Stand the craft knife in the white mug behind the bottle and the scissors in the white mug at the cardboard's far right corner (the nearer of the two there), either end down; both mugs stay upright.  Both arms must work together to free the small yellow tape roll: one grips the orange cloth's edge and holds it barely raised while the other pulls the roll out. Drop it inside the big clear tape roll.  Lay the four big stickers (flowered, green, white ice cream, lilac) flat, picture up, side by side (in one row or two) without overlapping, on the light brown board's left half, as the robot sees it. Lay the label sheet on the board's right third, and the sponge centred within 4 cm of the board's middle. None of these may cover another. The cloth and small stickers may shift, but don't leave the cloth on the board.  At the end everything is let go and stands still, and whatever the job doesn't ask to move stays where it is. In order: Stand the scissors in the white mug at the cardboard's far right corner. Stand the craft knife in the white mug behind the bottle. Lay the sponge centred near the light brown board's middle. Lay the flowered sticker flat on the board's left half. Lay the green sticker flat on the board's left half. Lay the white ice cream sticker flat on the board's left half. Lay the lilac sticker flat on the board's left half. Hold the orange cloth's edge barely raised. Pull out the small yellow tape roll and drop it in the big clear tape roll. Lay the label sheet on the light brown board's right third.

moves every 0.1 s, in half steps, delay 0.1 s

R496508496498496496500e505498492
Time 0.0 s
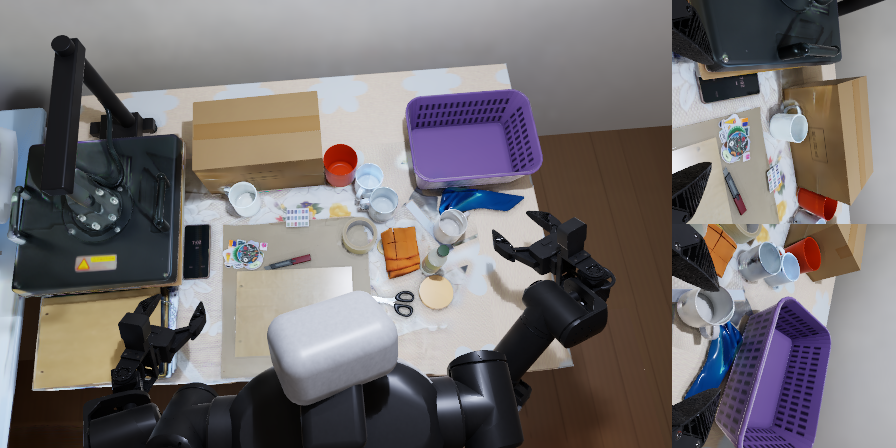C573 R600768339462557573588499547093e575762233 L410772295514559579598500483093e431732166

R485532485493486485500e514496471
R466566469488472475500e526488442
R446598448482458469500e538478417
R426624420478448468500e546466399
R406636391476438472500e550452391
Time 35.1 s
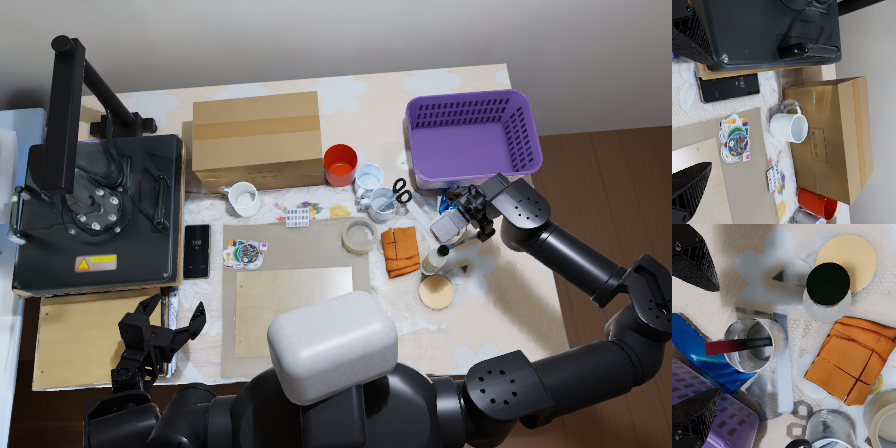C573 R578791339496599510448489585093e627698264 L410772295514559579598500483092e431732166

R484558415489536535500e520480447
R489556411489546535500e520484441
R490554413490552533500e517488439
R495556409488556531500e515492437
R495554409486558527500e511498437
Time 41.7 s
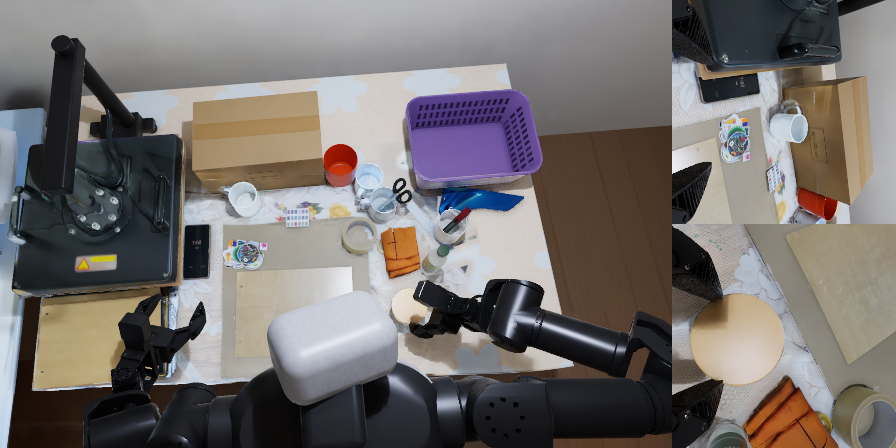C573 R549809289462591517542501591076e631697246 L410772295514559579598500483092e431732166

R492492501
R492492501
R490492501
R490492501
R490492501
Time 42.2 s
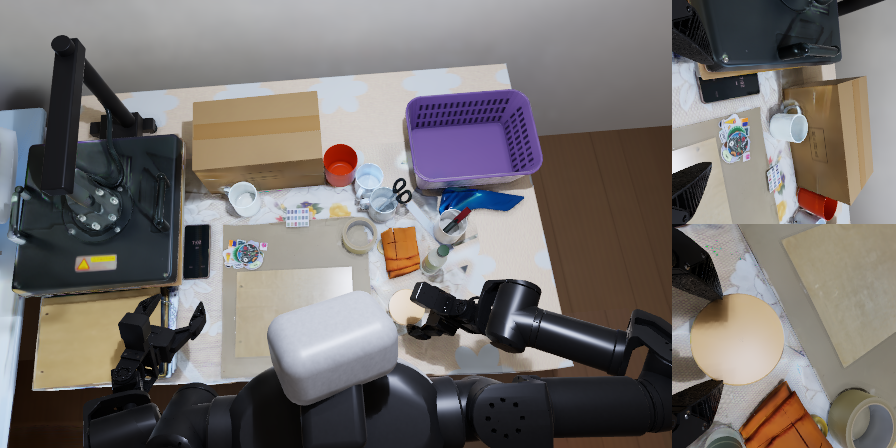C573 R548808288462591517542501591076e631697247 L410772295514559579598500483092e431732166

R492492501
R494494504
R496496506
R498496506
R500496506
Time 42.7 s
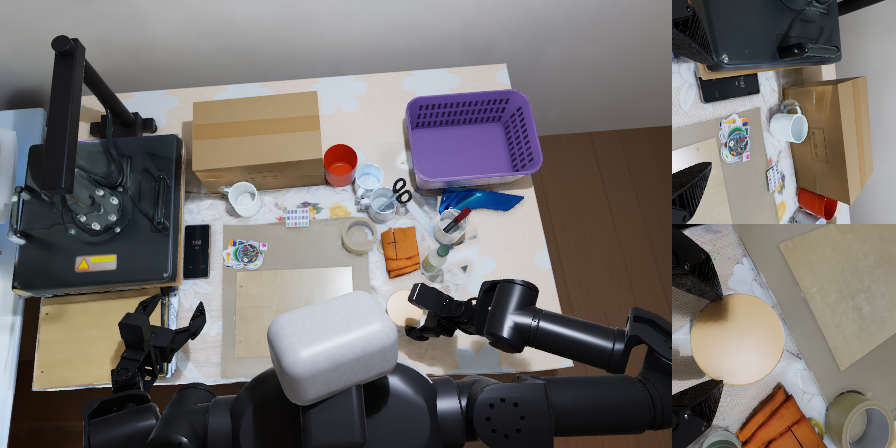C573 R547807288462591517542501591076e631697248 L410772295514559579598500483092e431732166

R500496506
R498496506
R498498504
hold
hold
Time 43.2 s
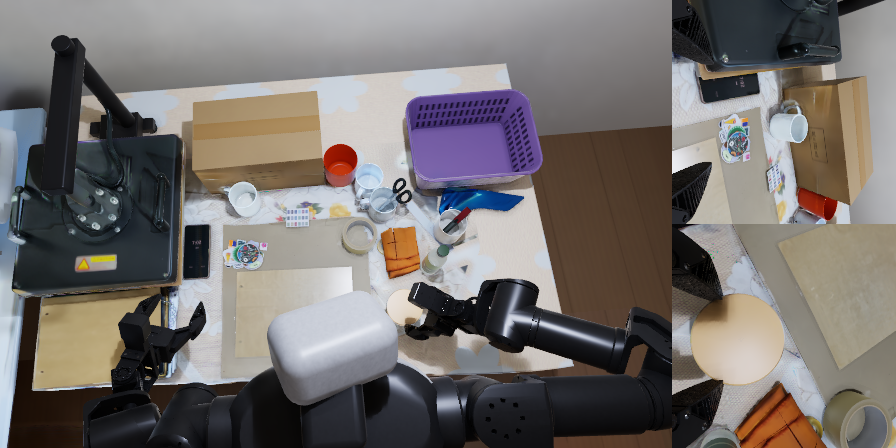C573 R547807288462591517542500591076e631696249 L410772295514559579598500483092e431732166

hold
R502502502500498498500e500500504
R504508506500492496500e497498520
R507518509499484492500e493496544
R505524516499474490500e487496567
R496528522499468488500e478500587
R486532531499464486500e465506600
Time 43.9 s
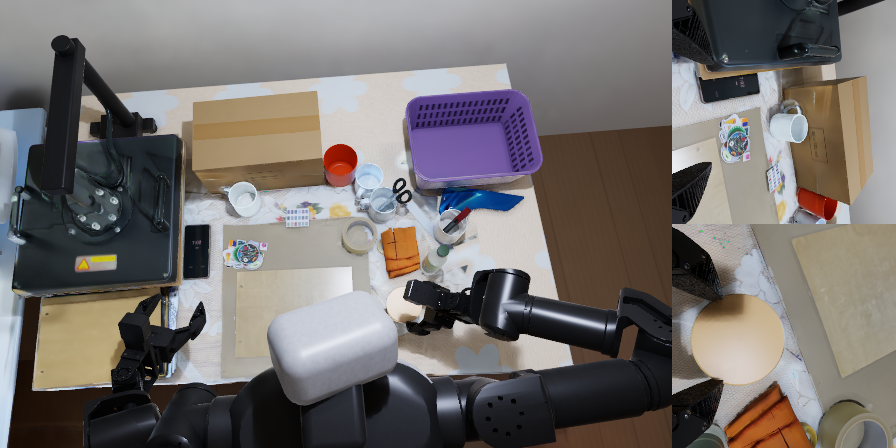C573 R547811293466594510523498597076e626697264 L410772295514559579598500483092e431732166

R463532533499460488500e452516609
R437532533499458492500e438524612
R414530530498458496500e424534609
R390526522498458500500e412544600
R367520510498460504500e403552589
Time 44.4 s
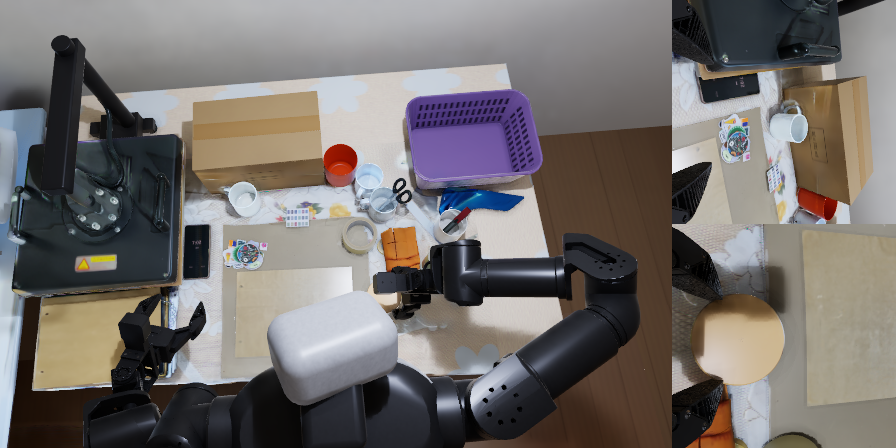C573 R530818300470595498489498599076e611703287 L410772295514559579598500483092e431732166

R352514495497464508500e398556575
R345506483495468510500e395558560
R350498471495474510500e400556545
R362490466495478512500e409550531
R382488463493482512500e424540518
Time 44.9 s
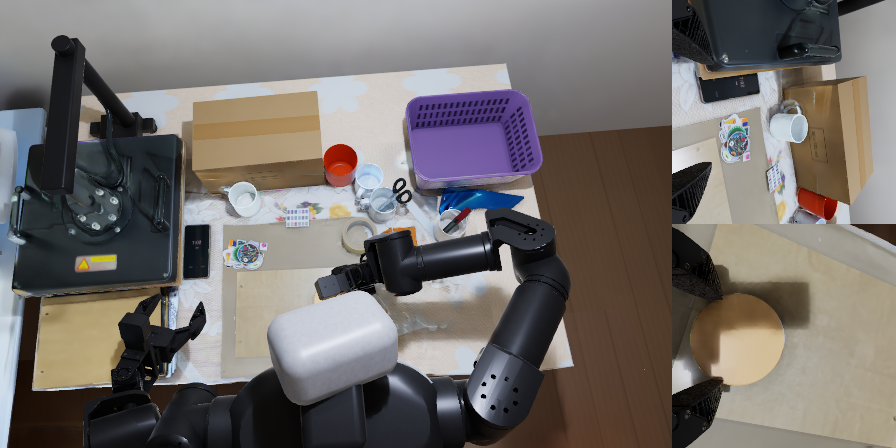C573 R493818296464592486463499593076e589714302 L410772295514559579598500483092e431732166

R414490472495488508500e443530510
R447494480498494504500e466520503
R479498490e486510501
R496502496
hold
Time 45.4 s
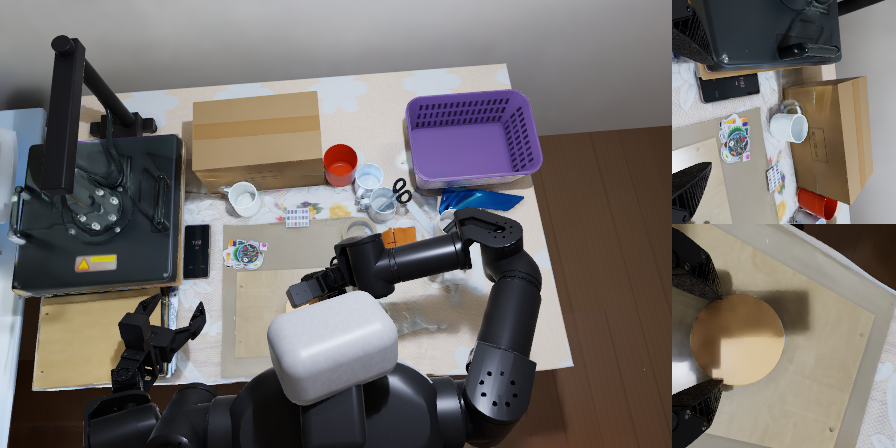C573 R481816292462591482457500591076e579720304 L410772295514559579598500483092e431732166

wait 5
R500512500
R500524500
R502532498
R504534496
R502522496
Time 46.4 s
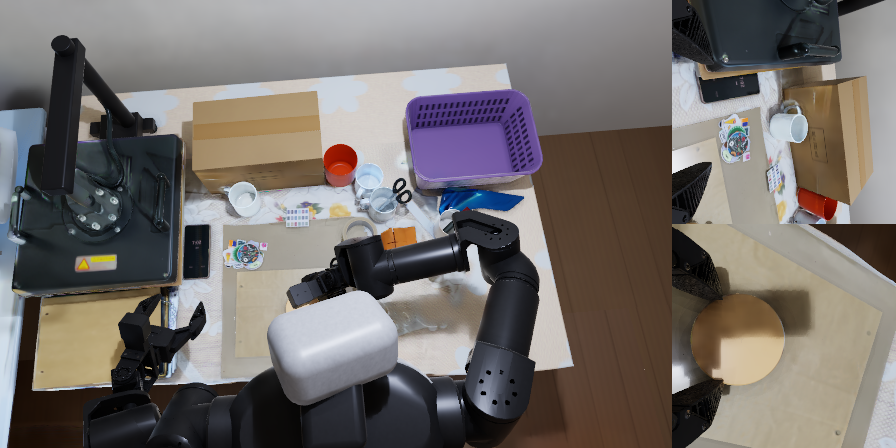C573 R481822293462591483458500591076e578722303 L410772295514559579598500483092e431732166

R502514496
R500508498
R502506498500500500518
R500504496498500500518
R500502496498500500514
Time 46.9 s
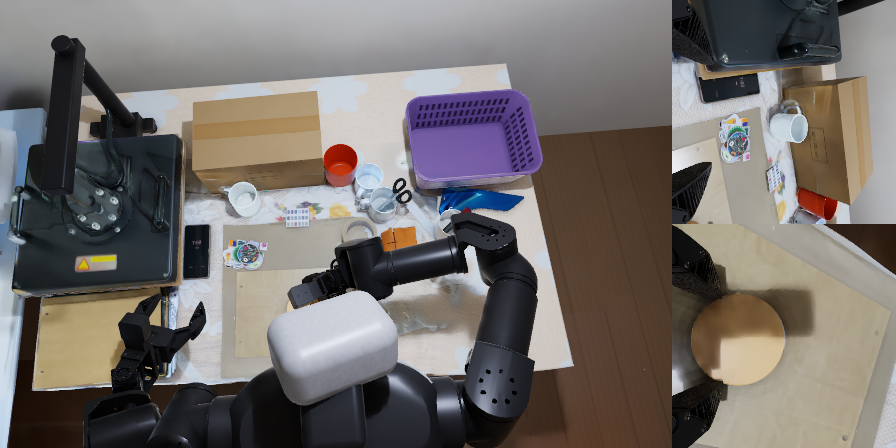C573 R481823293462591482458500591089e578723303 L410772295514559579598500483092e431732166

R500502496500500500506
hold
hold
hold
hold
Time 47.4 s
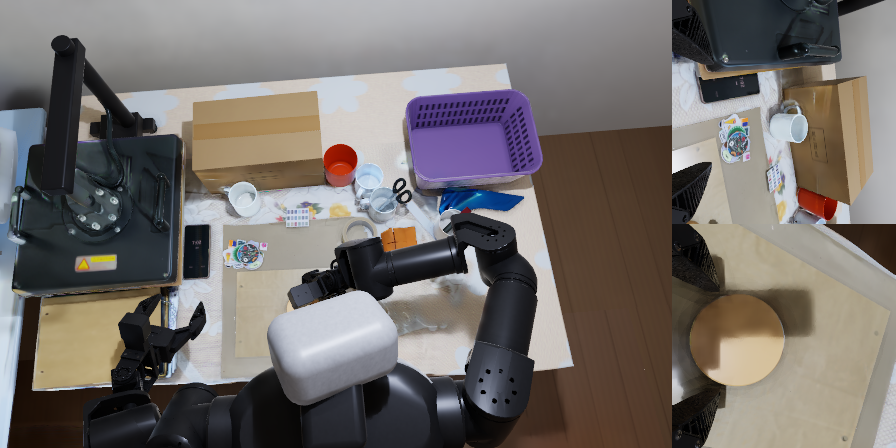C573 R481823292462591482458500591093e579722303 L410772295514559579598500483092e431732166

R506488502
R510476505
R517458513
R519444517
R521436536502500502460
R524432552502500502460
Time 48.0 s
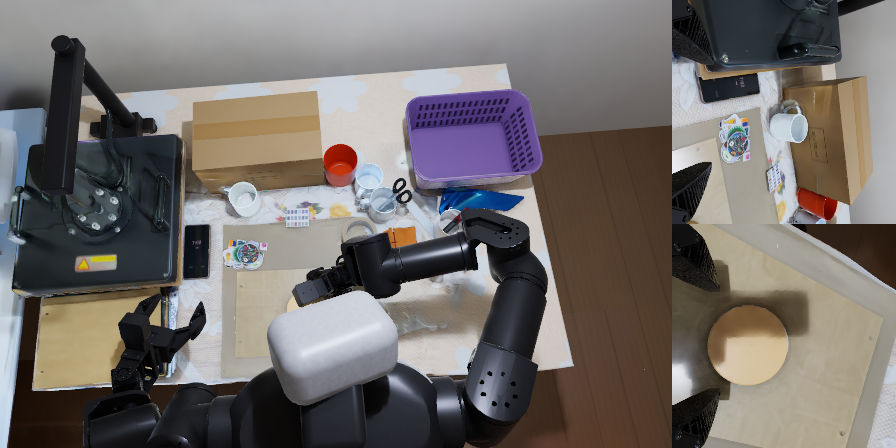C573 R486814294462591481457501590088e583717303 L410772295514559579598500483092e431732166

R515456543502500500460
R500482522502500500460
R498496504502500502468
R498498504502500502478
R500498502500500500489
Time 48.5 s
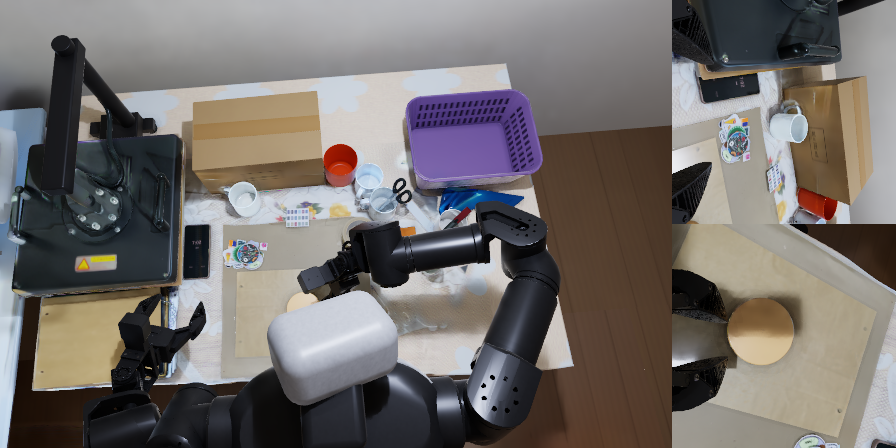C573 R488808299462591482457500590027e586712304 L410772295514559579598500483092e431732166

hold
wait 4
Re500498500
R502502500498504500500e498496502
R506504498496506498500e498492504
R512508497494508496500e496486506
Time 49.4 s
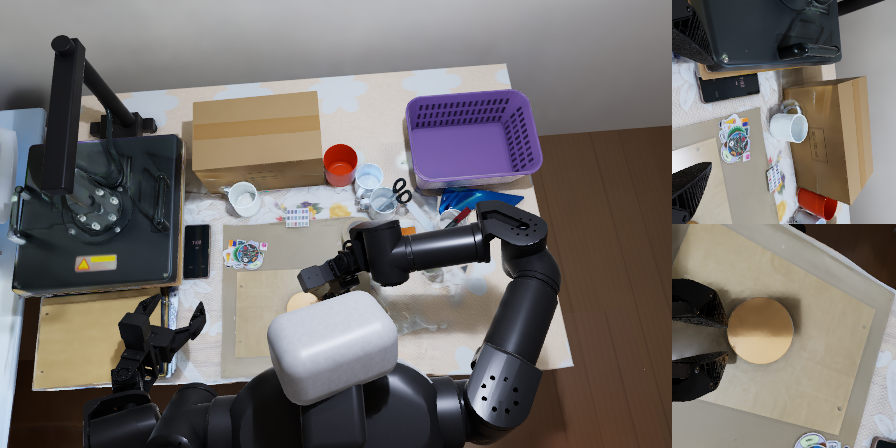C573 R488809299462591481459502591024e586711305 L410772295514559579598500483092e431732166

R516508499492510493500e493480510
R520510501493514491500e493476510
R522510504493518491500e491472511
R528510506491520489500e491468511
R533508512491522487500e491464511
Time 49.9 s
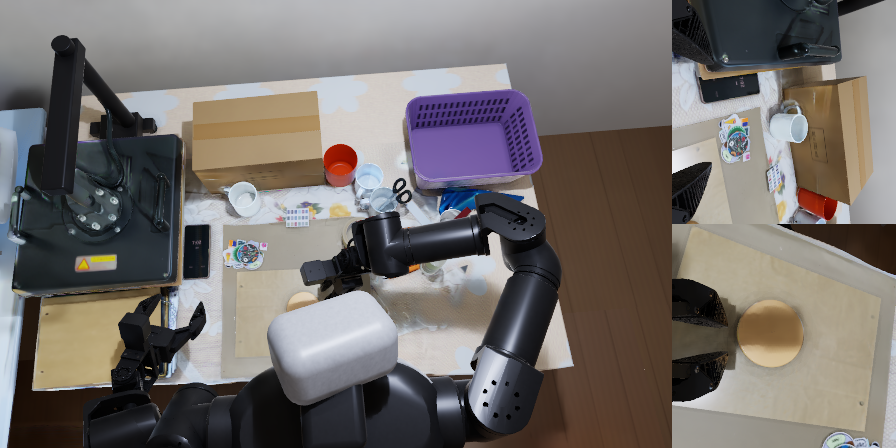C573 R493811299465591479473512596024e584705307 L410772295514559579598500483092e431732166

R535506519493526487500e491462511
R540506525493530485500e491460509
R546504531495532484500e489458509
R547502538497534482500e489454509
R549498542497536482500e489454507
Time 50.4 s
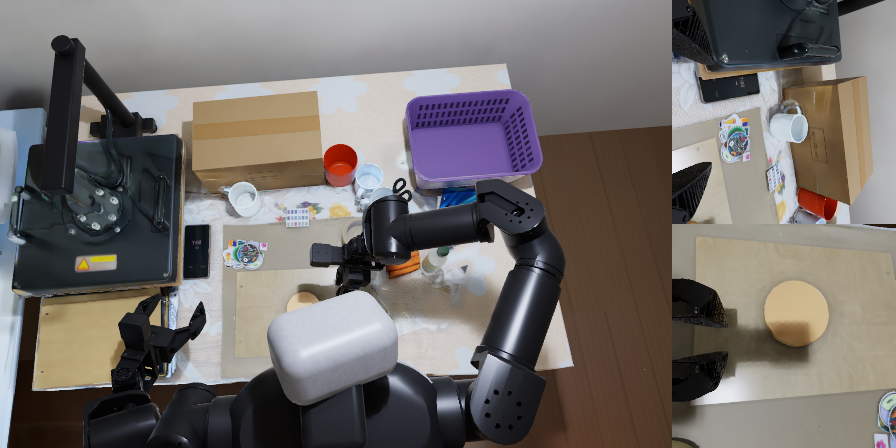C573 R503811305473595483506520598024e582694309 L410772295514559579598500483092e431732166

R553494548499538480500e490454505
R556492554501540480500e490452503
R556488554503540480500e492452501
R558486556505540480500e492454499
R556482554505538480500e492456499
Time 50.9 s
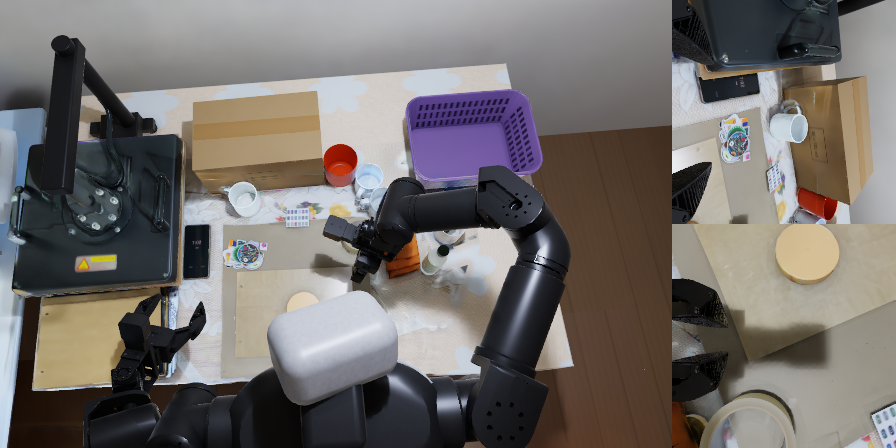C573 R516808317484598492544515589024e580683310 L410772295514559579598500483092e431732166

R556480554505538482500e492458497
R552478550505536484500e494462498
R551476546505532484500e494466496
R545478539505528486500e494470496
R538480535505524488500e494474496
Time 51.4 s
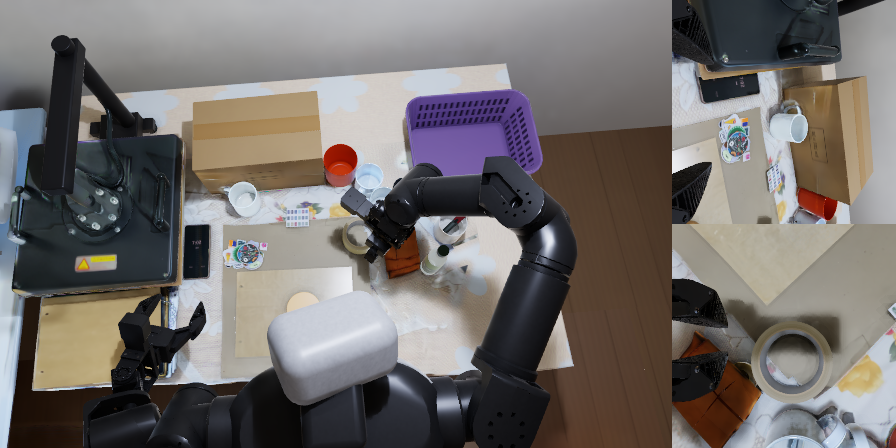C573 R528803328496600498569504572024e578675309 L410772295514559579598500483092e431732166

R532484528503520490500e496480498
R522486522502514494500e496486498
R515492511502508496500e498490498
R508498505e498496500
R504502498
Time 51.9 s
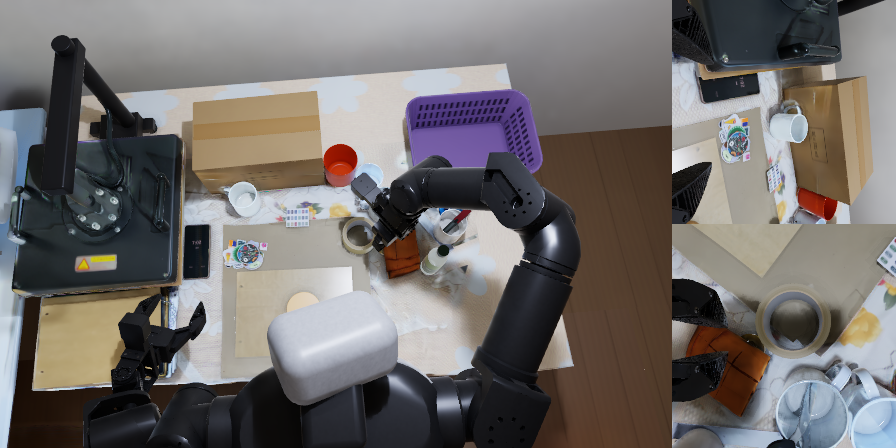C573 R532800332500600500575500566024e578671309 L410772295514559579598500483092e430733167

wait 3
L502502504e498506504
L509510519502506496500e493520516
L521520542506514494500e484540533
L535532563509522493500e478558553
L557542576509530491500e473570570
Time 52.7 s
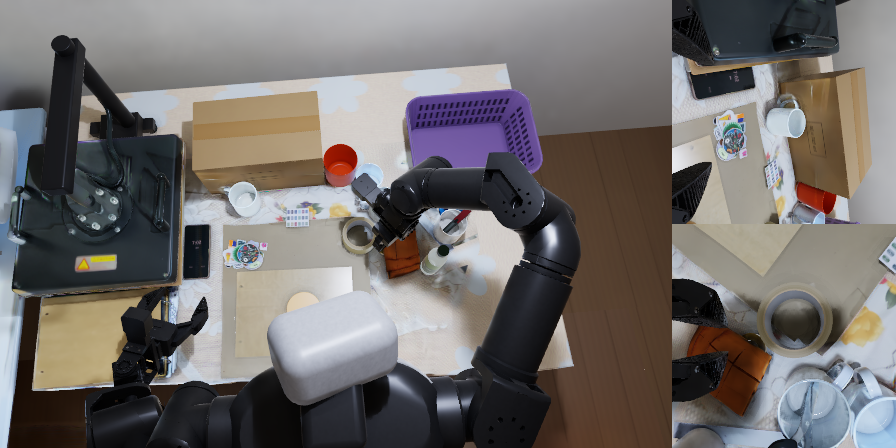C573 R532800332500600500575500566024e578671309 L413776301522557579597498474092e428739174

L574550588507540492500e467574590
L591558593504548498500e462574605
L606564592502554504500e459568619
L612570582495560510500e458556629
L605576568491564519500e458544637
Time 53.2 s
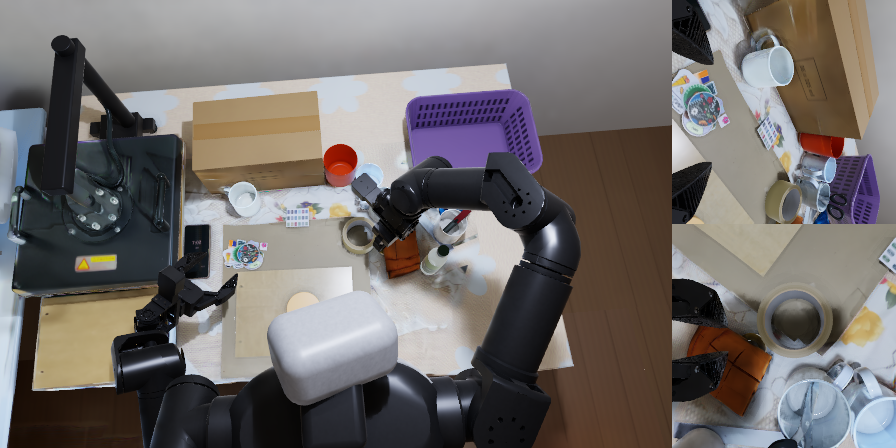C573 R532800332500600500575500566024e578671309 L437794323555559559573501432092e418754201

L584578552488564529500e460528637
L560582534483562537500e460512631
L524578524479556543500e463500624
L493570514479550545500e466490612
L469556510481542545500e471484594
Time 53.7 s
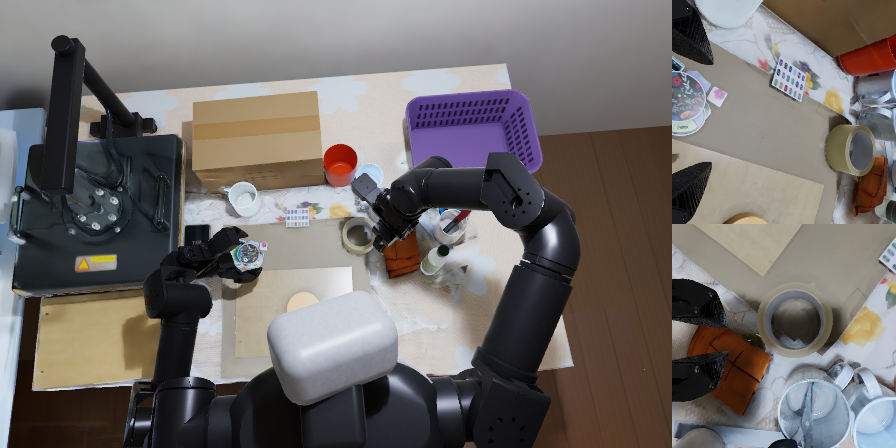C573 R532800332500600500575500566024e578671309 L445812329552582523534505406092e410758227

L456544505481532541500e476482574
L458528505486522531500e482484555
L470516502493512520500e488488531
L486506501497504508500e493494512
hold
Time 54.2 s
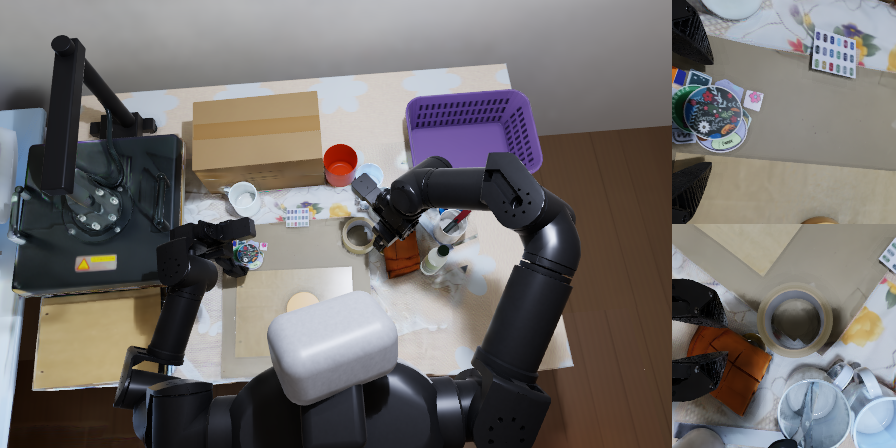C573 R532800332500600500575500566024e578671309 L437818330534594507517501402092e406755240

hold
hold
hold
L498506500498500500473
L496512502498500500473
L498516502500500500478
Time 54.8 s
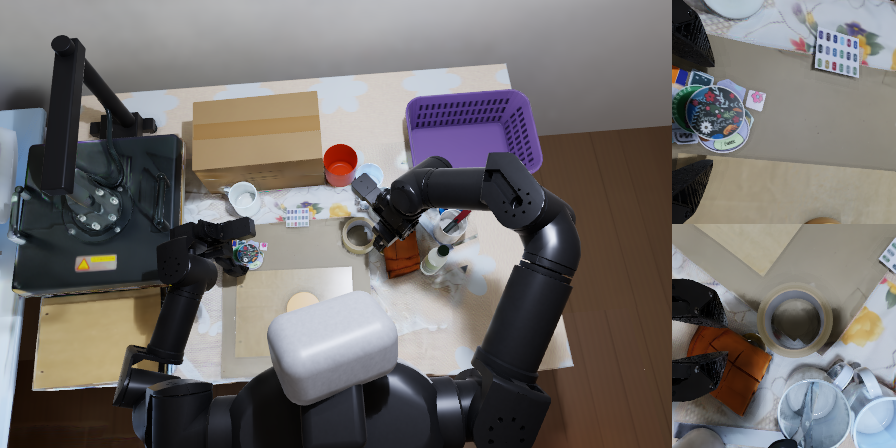C573 R532800332500600500575500566024e578671309 L436820330533594506518500402071e406755241

L502518502502500500491
L504514500e490494501
L504512496e488492503
L496506498
hold
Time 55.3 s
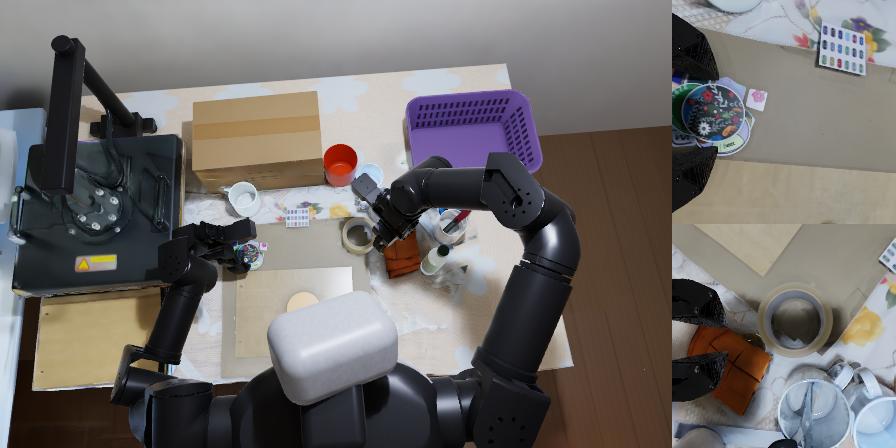C573 R532800332500600500575500566024e578671309 L436822330534594506517500401066e405754241

L500502502500500500488
L500502502500500500488
L500500502500500500491
hold
L500500500500500500495
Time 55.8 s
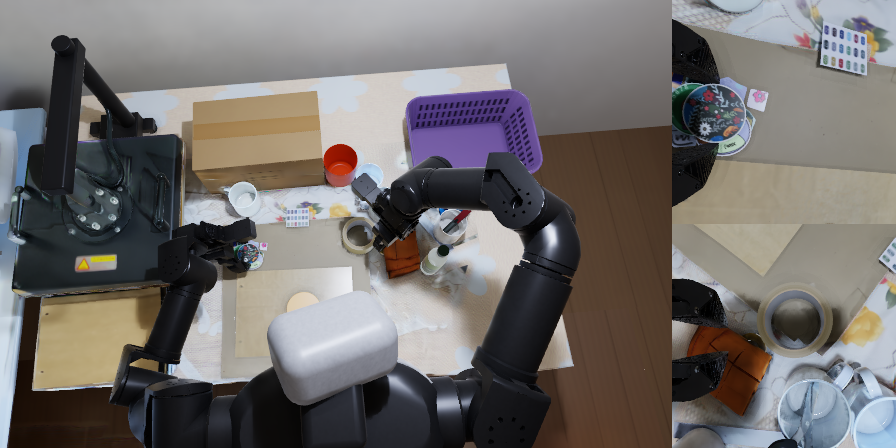C573 R532800332500600500575500566024e578671309 L436822330534594506517500402060e404754241

L500500500500500500495
L500494500500500500505
L500488500
L500474500
L498462502
L498472504e482488505
L498488504e486490503
hold
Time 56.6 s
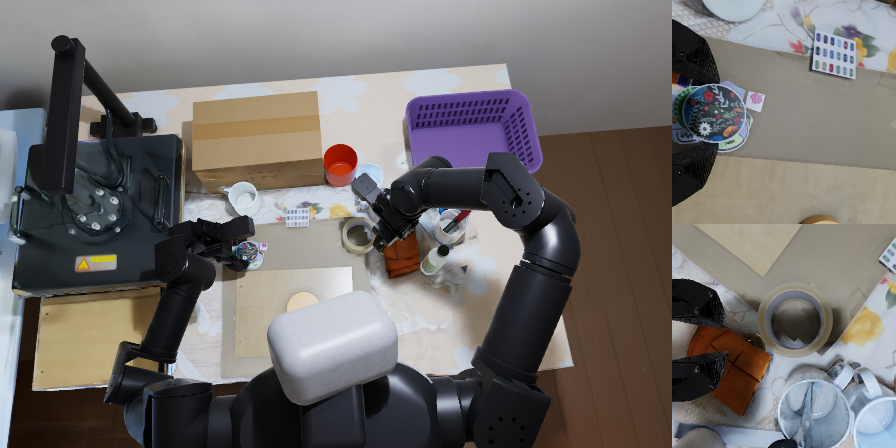C573 R532800332500600500575500566024e578671309 L436817330534594506517500402060e402753241

hold
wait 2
L501500490
L501500480500496500500
L503502458500490500500
L504502444500488500500
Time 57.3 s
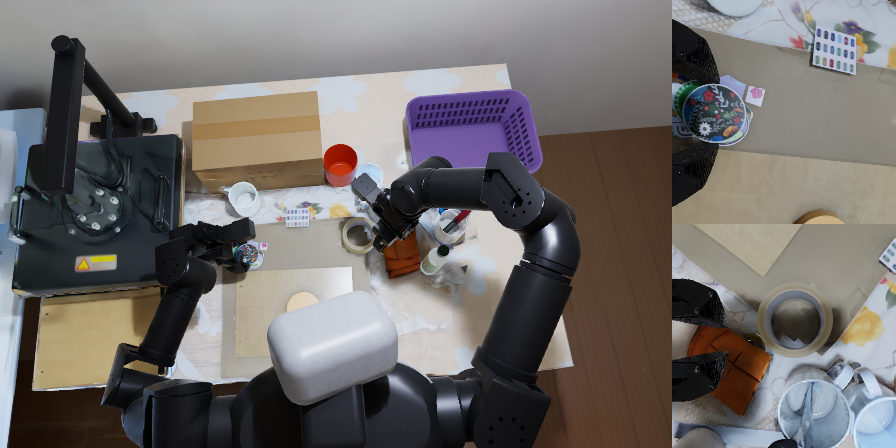C573 R532800332500600500575500566024e578671309 L437817326533594507521501402060e401752237

L507504434500488500500e487498437
L507502432500486500500e489494435
L507502428498486500500
L509502428498486500500
L507504432500486500500
